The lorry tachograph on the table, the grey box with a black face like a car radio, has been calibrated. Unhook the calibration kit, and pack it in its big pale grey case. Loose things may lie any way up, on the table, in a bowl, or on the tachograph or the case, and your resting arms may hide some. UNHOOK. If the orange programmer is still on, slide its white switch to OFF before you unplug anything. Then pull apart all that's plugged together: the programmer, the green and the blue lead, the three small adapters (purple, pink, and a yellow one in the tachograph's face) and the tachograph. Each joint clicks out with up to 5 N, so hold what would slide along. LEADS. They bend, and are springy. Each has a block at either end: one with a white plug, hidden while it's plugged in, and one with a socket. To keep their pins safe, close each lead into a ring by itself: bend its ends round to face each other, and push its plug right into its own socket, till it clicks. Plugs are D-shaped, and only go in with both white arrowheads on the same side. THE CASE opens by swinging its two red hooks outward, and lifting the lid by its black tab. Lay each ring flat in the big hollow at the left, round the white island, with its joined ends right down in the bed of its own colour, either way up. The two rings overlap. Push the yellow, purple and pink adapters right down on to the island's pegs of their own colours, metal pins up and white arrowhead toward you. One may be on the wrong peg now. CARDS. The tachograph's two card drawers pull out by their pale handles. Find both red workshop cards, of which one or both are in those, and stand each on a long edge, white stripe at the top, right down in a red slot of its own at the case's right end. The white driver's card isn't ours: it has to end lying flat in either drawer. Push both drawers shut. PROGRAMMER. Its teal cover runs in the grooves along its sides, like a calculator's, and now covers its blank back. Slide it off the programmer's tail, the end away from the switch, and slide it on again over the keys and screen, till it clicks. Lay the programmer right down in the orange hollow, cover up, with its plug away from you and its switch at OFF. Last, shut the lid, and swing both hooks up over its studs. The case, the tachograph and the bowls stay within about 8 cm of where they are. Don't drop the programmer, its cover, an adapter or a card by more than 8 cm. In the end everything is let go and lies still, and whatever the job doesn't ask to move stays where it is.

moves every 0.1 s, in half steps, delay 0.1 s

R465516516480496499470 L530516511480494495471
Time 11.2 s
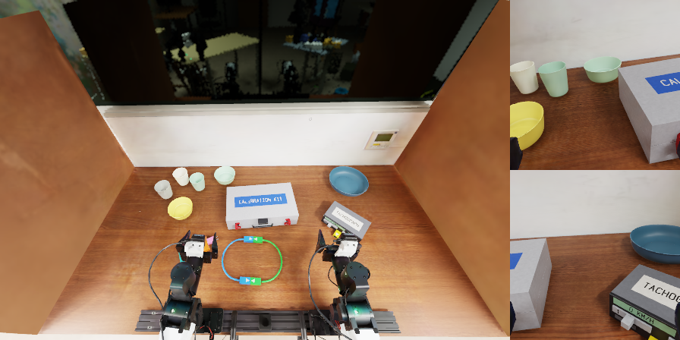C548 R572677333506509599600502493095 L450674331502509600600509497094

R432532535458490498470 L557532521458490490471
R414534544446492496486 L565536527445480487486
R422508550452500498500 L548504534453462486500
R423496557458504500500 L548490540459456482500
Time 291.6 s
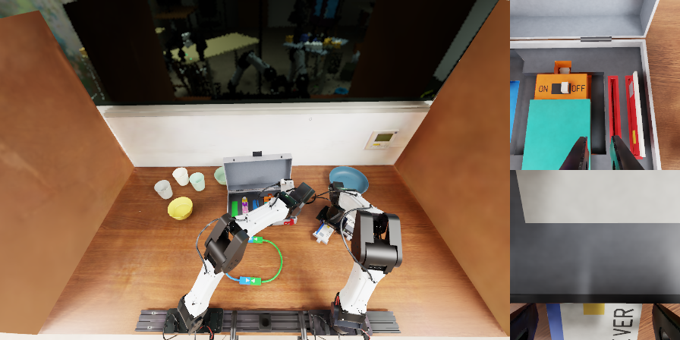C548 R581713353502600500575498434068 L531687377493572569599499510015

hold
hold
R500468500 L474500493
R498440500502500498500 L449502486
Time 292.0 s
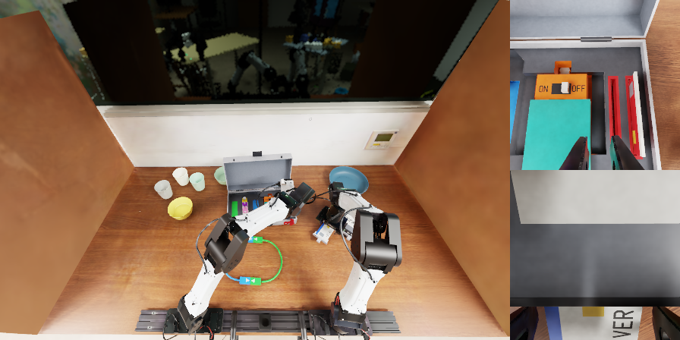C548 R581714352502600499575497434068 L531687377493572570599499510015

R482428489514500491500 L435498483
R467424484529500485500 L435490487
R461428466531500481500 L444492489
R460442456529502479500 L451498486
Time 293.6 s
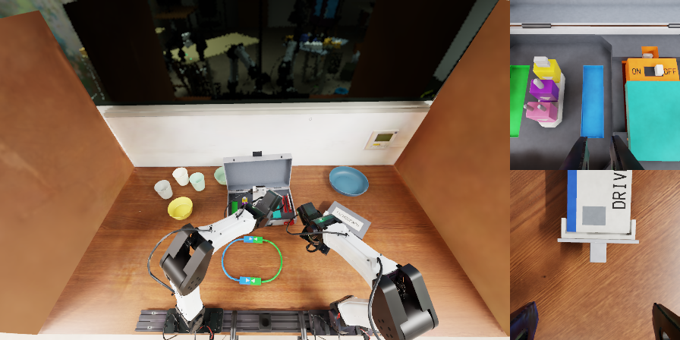C548 R562701333526593525576496435068 L503686369492571570599499512015

R514508505 L484506495
R514508505 L484506495
R514508505 L486504497
R514504503 L492504500
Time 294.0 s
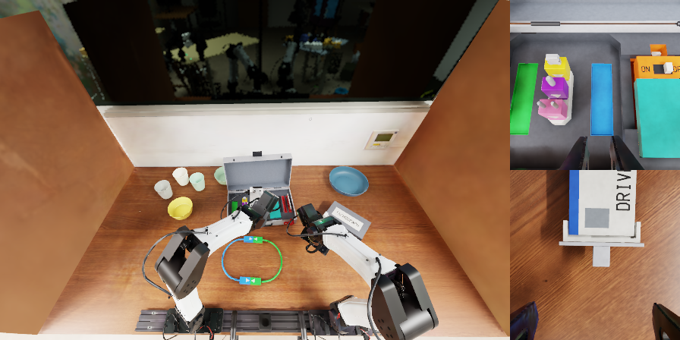C548 R562702334526593527576498435068 L500686368492571570599499512015

R514502503 L498504500
R512502501 L500506500
R512500503 L500506500
R512500503 L500506500
R512500503 L500504500
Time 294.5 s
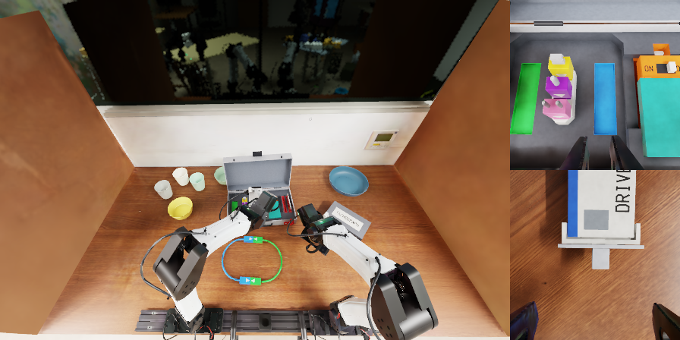C548 R563703334526593527576498434068 L499686368492571570599499512015

R508500500 L500504500
R506500500
R504498500
R504498502
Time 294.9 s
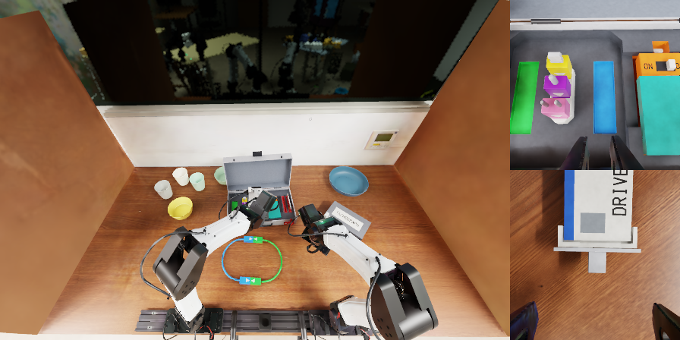C548 R564703334527593527576497435068 L499687368494572569599499510015

R502496502
hold
hold
hold
R504512506500502500473
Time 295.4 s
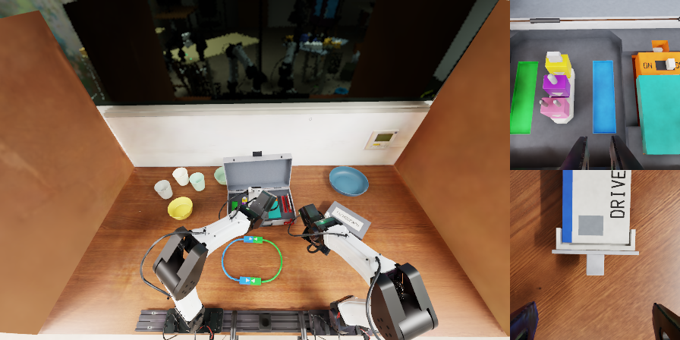C548 R564703334527592527576497435068 L499687368494572569599499510015

R509526512500502500473
R514538511498502500486
R514544503494500498500
R510540500494498498500
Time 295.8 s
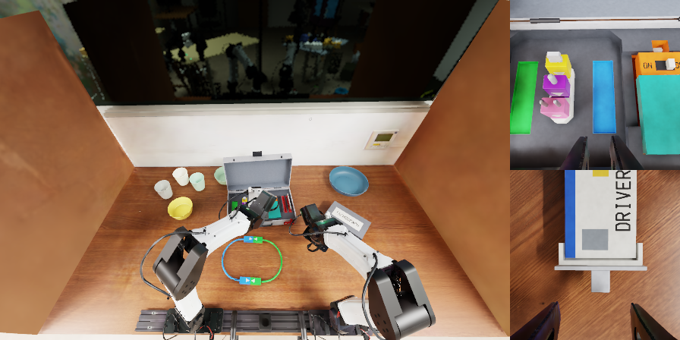C548 R566706337527592529574499433041 L499687368494572569599499510015

R504528498
R504524496494498500500
R504522500
R504524500
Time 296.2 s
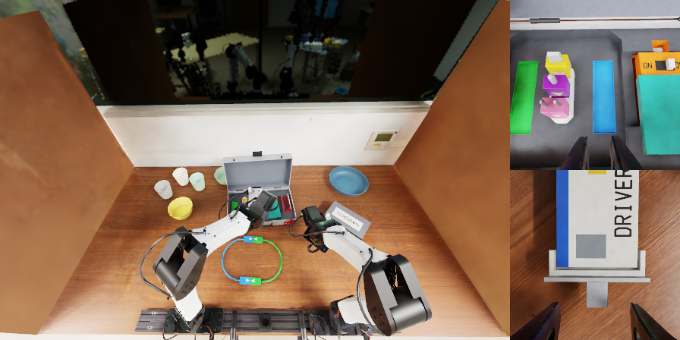C548 R567709338528592529575498434041 L499687368494572569599499510015

R502526498
R502528498
R500524498
R498518496
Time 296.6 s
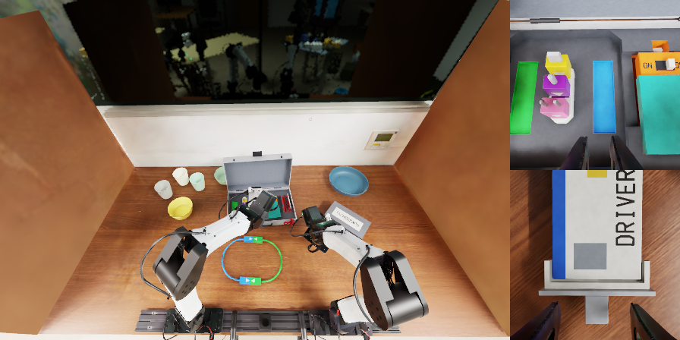C548 R568712339528591529575498433041 L499687368494572569599499510015

R496514496
R496512496
R496512496
R496512494
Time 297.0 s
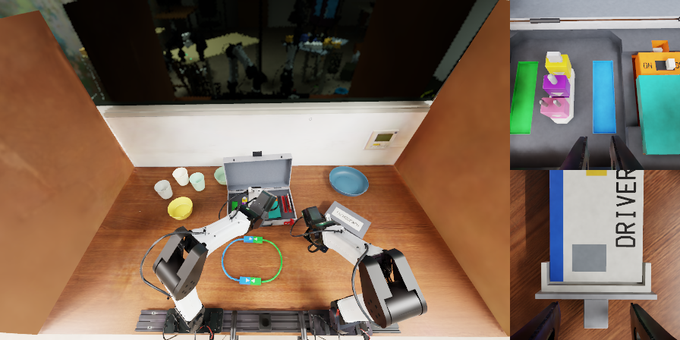C548 R568713339528592529575498434041 L499687368494572569599499510015

R496508496
R496504498
hold
hold
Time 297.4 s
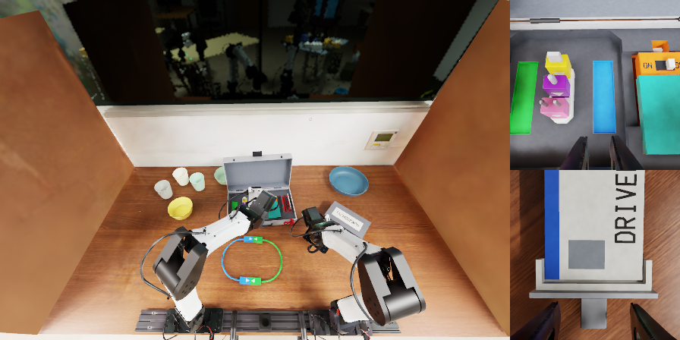C548 R568714338528592527575497434041 L499687368494572569599499510015

hold
hold
R500500500500500500468
R500500500500500500468
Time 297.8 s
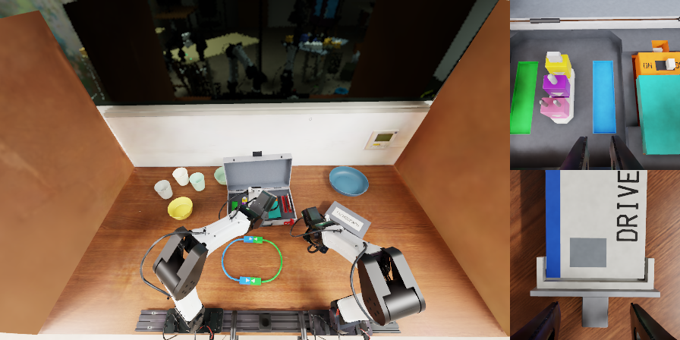C548 R568714338527592527575497434032 L499687368494572569599499510015

R500500500500500500486
R500500500500500500495
R500500500500500500495
R500500500500500500495
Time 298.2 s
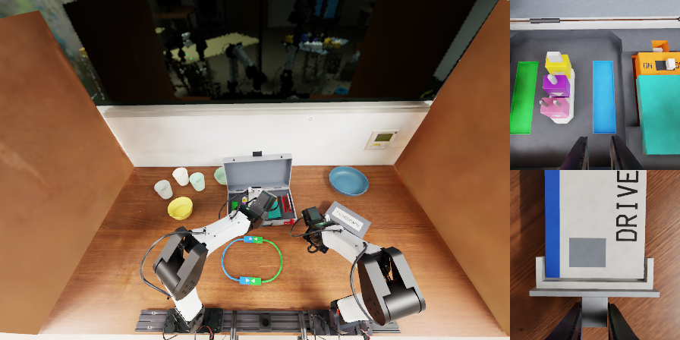C548 R568714338527592527575497434014 L499687368494572569599499510015

R500500500500500500504
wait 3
R515500517
R531498531
R540498544
R544498548
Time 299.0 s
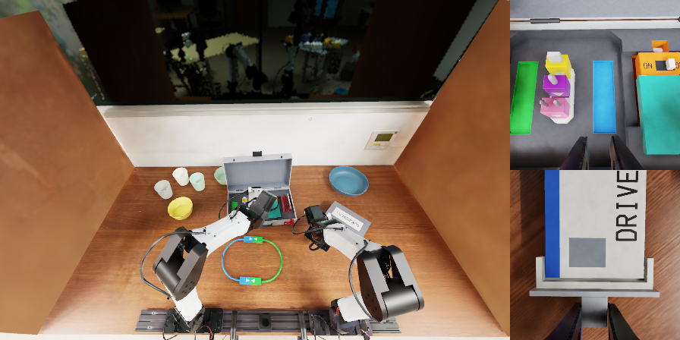C548 R570714341527592528575498434014 L499687368494572569599499510015

R544498548
R544498548
R529498531
R525498529
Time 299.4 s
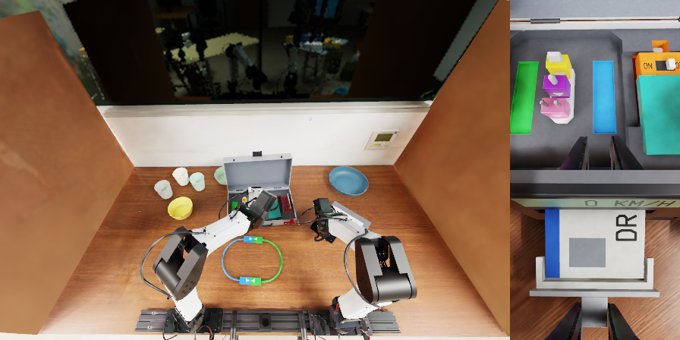C548 R577714349527592527575498434014 L499687368494572569599499510015

R525498529
R529498531
R519498523
R517498519
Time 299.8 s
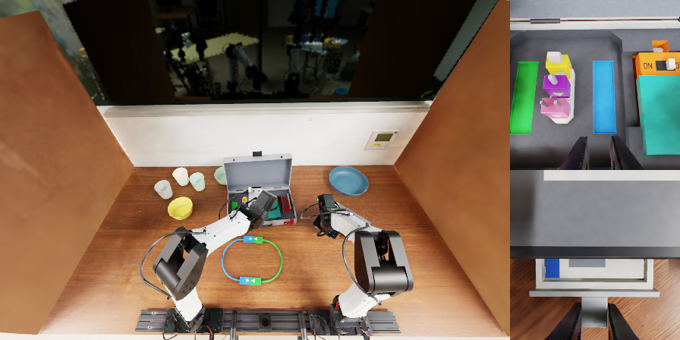C548 R581714353527592527575498434014 L499687368494572569599499510015

R515498519
R517498519
R515498519
R515498519
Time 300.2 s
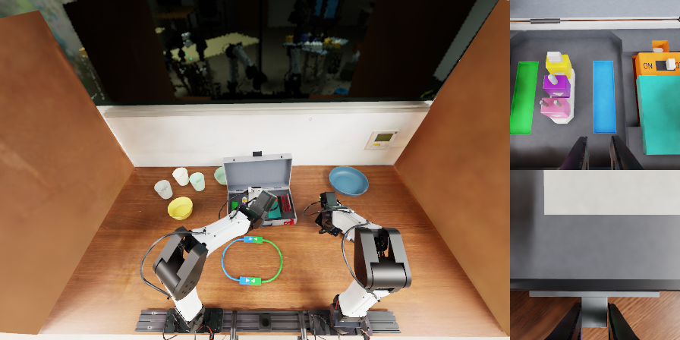C548 R583714355527592527575498434014 L499687368494572569599499510015

R515498519500498498500
R515498519
R515498517
R513498517
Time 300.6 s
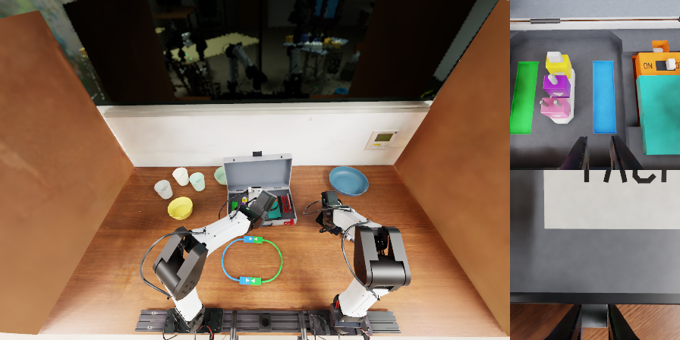C548 R584714356526593527575498434014 L499687368494572569599499510015

R513498517
R513498517
R513498517
R513498517
R513498517
R513498517
R515498517502500496527
R515498517500500496527
R511494515502500498515
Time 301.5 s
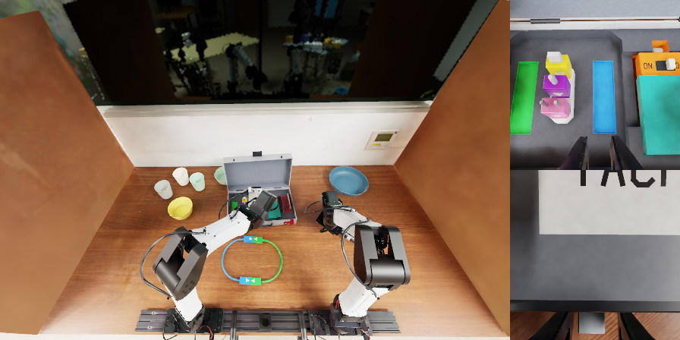C548 R585715356526593526575497434033 L499687368494572569599499510015

R503486516
R501484516506500498500
R501484514
R490468502
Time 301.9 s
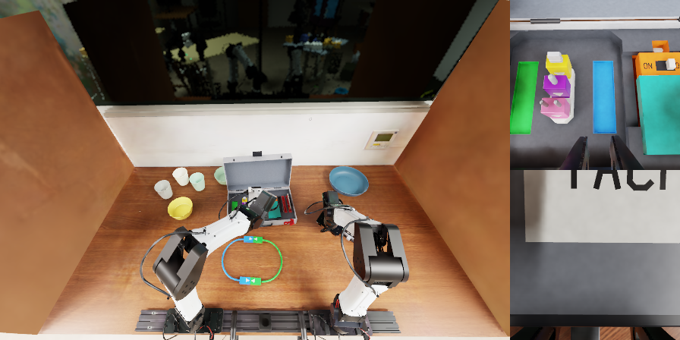C548 R585716356526593525575496434040 L499687368494572569599499510015

R479454485504502500500
R485430467
R494414450506502500500
R513428441506502500500
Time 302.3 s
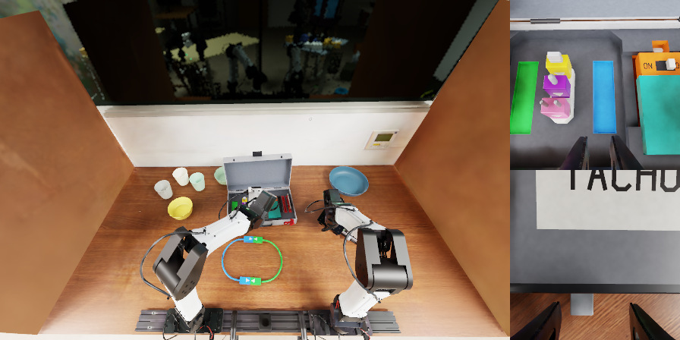C548 R585709353527593525575496434040 L499687368494572569599499510015

R529448433
R540470420
R525498425492498502500
R519512431490496502500
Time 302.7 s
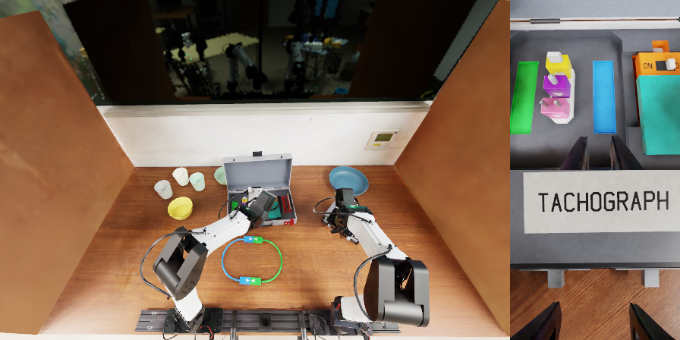C548 R591696347530591530573499432040 L499687368494572569599499510015

R515520433490496504500
R519522431490496506500
R513520439492496506500
R498524452492494506500
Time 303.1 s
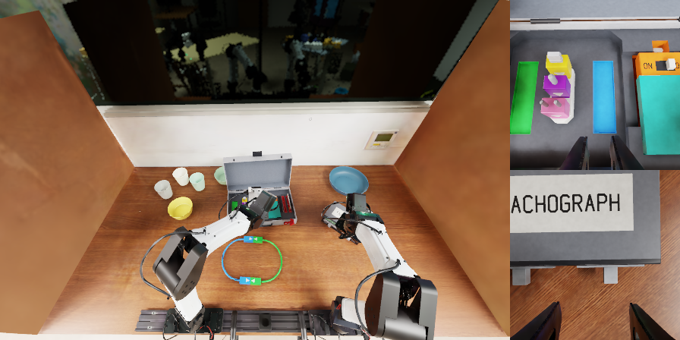C548 R597694341531590530573497432040 L499687368494572569599499510015

R490536463490494508500
R487544473490496508500
R487546475492498510500
R487550477492498510500
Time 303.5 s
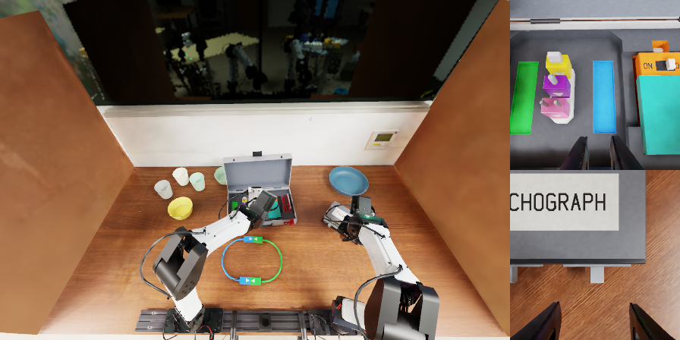C548 R599695339531590531574497433040 L499687368494572569599499510015

R487554477490498510500
R487556477490498510500
R487554477490500510500
R487548473488500509500
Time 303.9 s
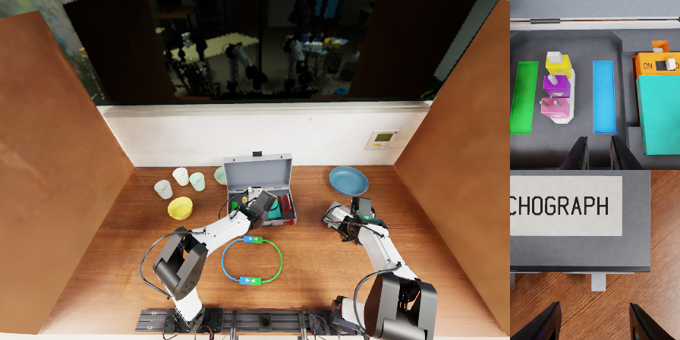C548 R600697340531590532575498433040 L499687368494572569599499510015

R485542473490500510500
R483538473490500508500
R483538473490500508500
R483538473490500510500
R483538473490500508500
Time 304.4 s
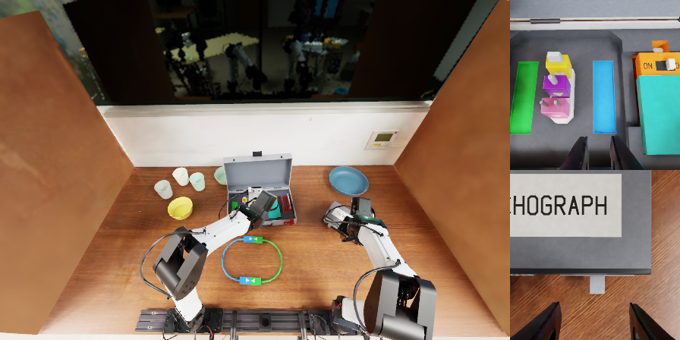C548 R600699340531590531575497433040 L499687368494572569599499510015

R485528479492498508500
R489516487496500506500
R492508496
R496504496
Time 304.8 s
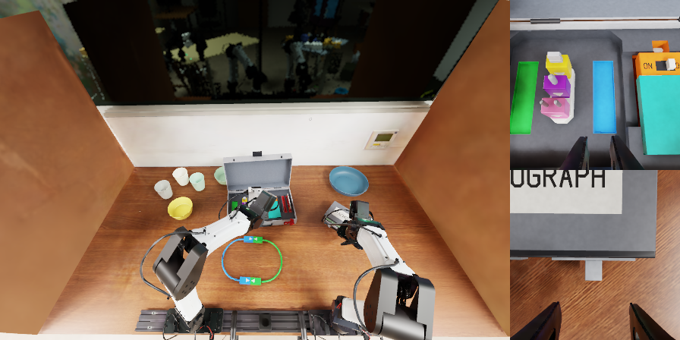C548 R598702337528592528575497434040 L499687368494572569599499510015

R498502498
hold
hold
hold
R502516502
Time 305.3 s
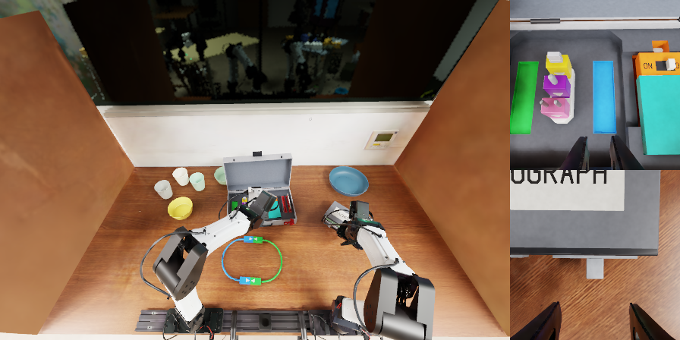C548 R598703337528592528575497434040 L499687368494572569599499510015

R506532506
R506528508
R508524508
R511520513
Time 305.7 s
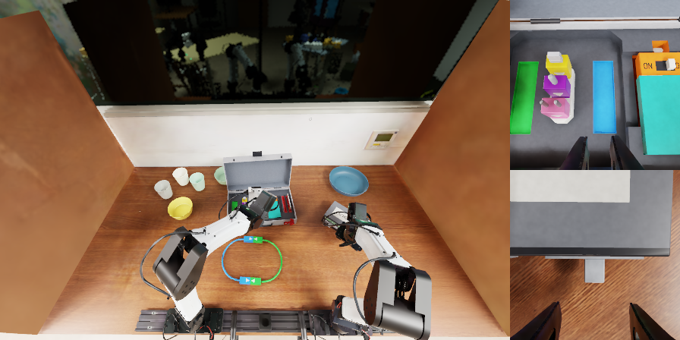C548 R598707337527593526575497434040 L499687368494572569599499510015

R513522513
R510516506
R510512506
R510510508
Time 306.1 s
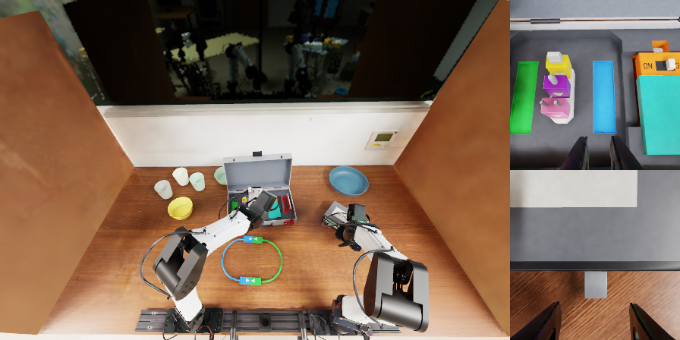C548 R599711338527593526574497433040 L499687368494572569599499510015

R512512509
R510514508
R510514508
R510510506
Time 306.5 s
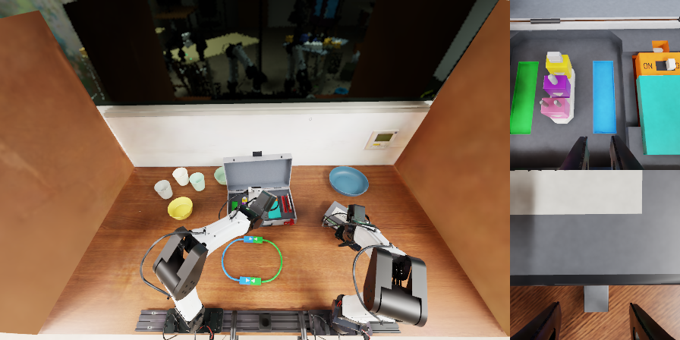C548 R599713339527593526574497433040 L499687368494572569599499510015

R508506504
R508500506
R508498506
R508498506
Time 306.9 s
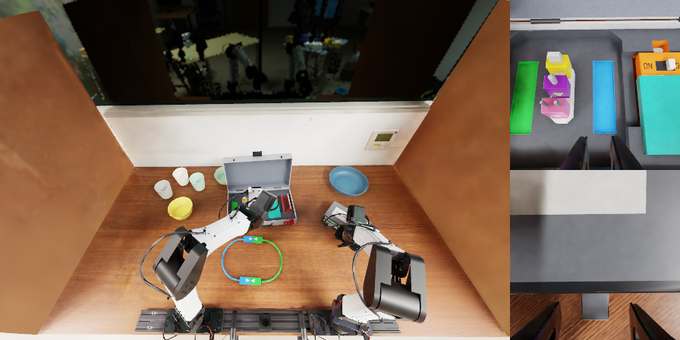C548 R600715339527593526574497433040 L499687368494572569599499510015

R508496506
R508496506
R506496504
R502498504
R502498502
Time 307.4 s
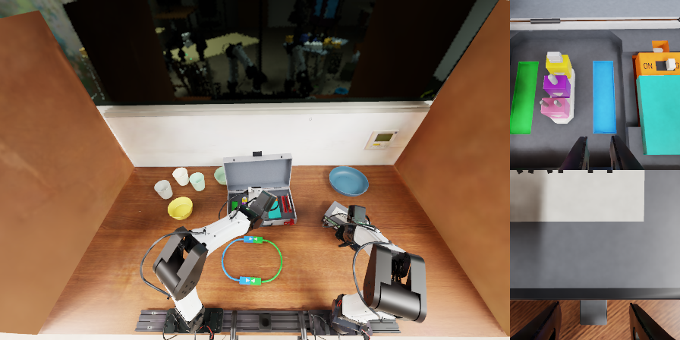C548 R600715340527592527574497433040 L499687368494572569599499510015

hold
R500498502500500500469
R500498502500500500469
R500498502500500500486
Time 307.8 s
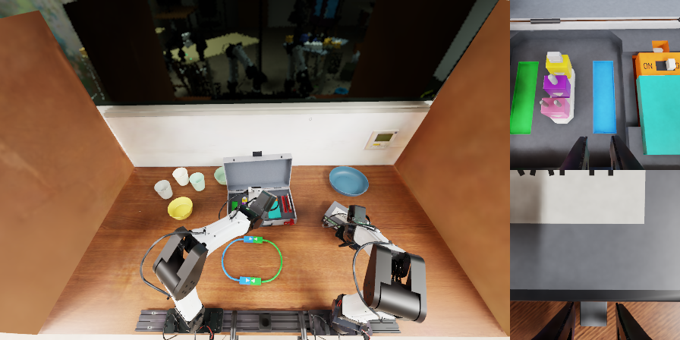C548 R600715340527592527575497434019 L499687368494572569599499510015

R500498502500500500495
R500498502500500500495
R500498502500500500495
R500498502500500500504
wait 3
R487498485
R471498469
R460500454
R453500444
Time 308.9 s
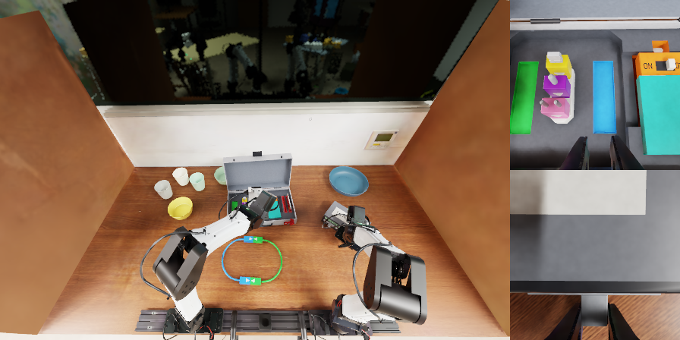C548 R599715338527592527575497434014 L499687368494572569599499510015

R451500442
R451500444
R466498460
R470498465
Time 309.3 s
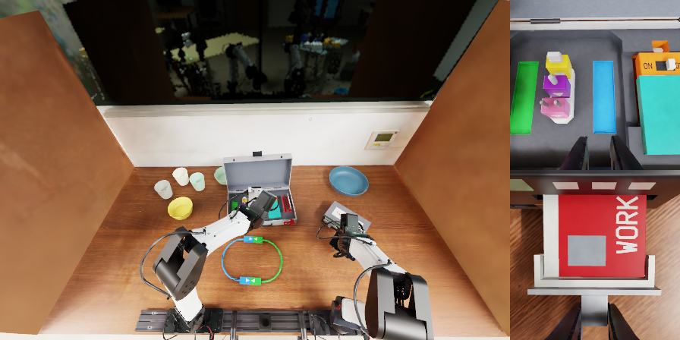C548 R592714330527593527575497434014 L499687368494572569599499510015

R472500465
R470500465
R479500475
R483500475
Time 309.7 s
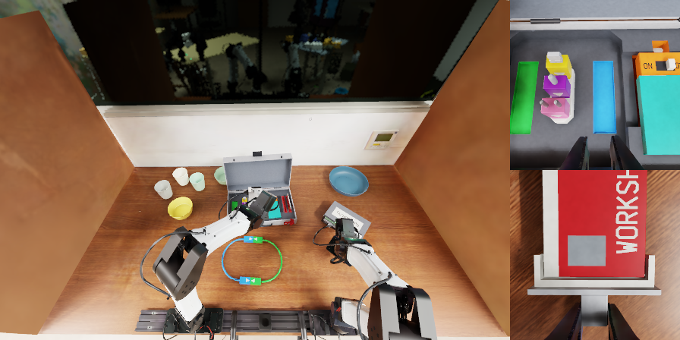C548 R588714326527593526575497433014 L499687368494572569599499510015

R483500477
R483500477
R485502477
R485502477
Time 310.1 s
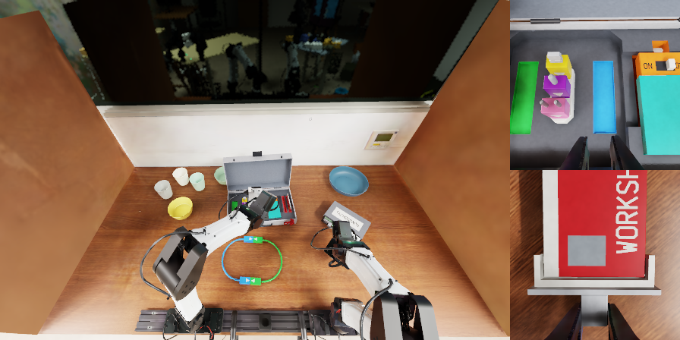C548 R585714323527593526574497433014 L499687368494572569599499510015

R485500477
R487500479
R491500484
R495500486
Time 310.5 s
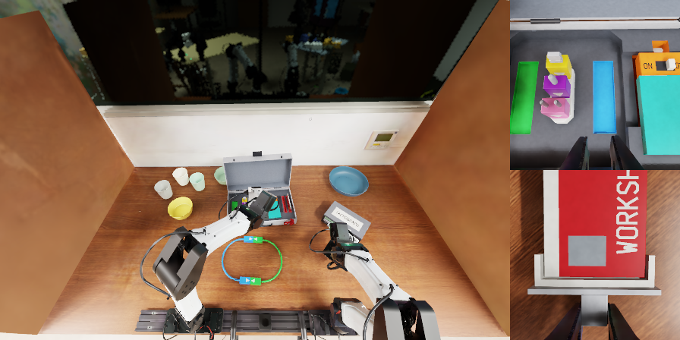C548 R584714322527592527574498433014 L499687368494572569599499510015

R495502486
R495502486
R497502486
R497502486
R497502486
R497502486
R497502486500498498540
R497502486500498498540
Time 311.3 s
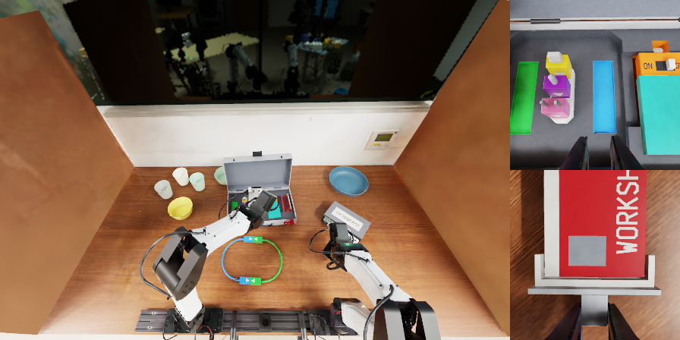C548 R583714322527592527574498433023 L499687368494572569599499510015

R497504488500500498540
R498504490500500498526
R500504492500502500515
R502502496
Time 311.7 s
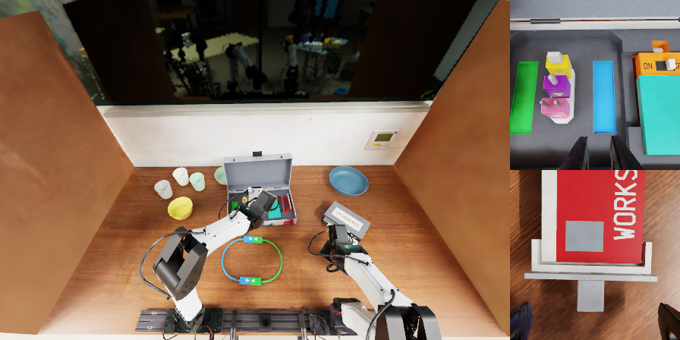C548 R583714320527592527575497434076 L499687368494572569599499510015

hold
hold
hold
R498478500
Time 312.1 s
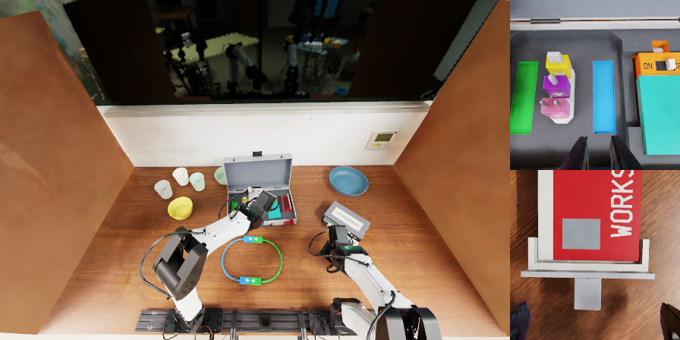C548 R583714320527592527575498433077 L499687368494572569599499510015

R494456502
R505426524496502508500
R518404555495500514500
R542408582487498525500
